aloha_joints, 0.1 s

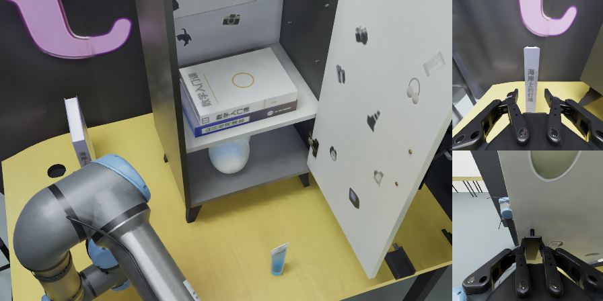R joints -78 -56 -123 -77 144 -74, 268 -223 557, -2 82 -57, 100 3 0, 33. L joints -70 -155 -106 68 72 3, 747 401 159, 98 3 -21, 3 -100 0, 62. Camera -190 322 1307, 60 -20 -77, -32 -95 0
[-1.224, -2.701, -1.847, 1.186, 1.261, 0.052, 0.71, -1.368, -0.977, -2.143, -1.346, 2.512, -1.288, 0.37]

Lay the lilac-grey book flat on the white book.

[-1.234, -2.704, -1.808, 1.154, 1.269, 0.048, 0.71, -1.368, -0.977, -2.143, -1.346, 2.512, -1.288, 0.00]
